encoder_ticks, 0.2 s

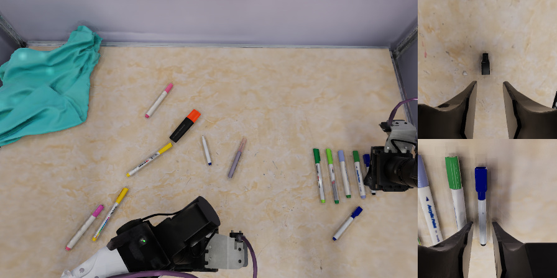R joints -21 102 61 -27 -9 -21, 338 -423 17, 38 2 -93, 2 -100 -2, 26. L joints -55 93 60 -37 14 33, 170 23 62, -1 -40 -92, -100 1 1, 31. Camera 163 -17 747, 36 1 -93, 1 -100 -1
1804,3211,2737,1741,1947,1811,26,1425,3107,2731,1625,2202,2421,31

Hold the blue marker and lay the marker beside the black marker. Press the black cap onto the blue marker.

1825,3156,2787,1654,1960,1840,26,1425,3107,2731,1625,2202,2421,32
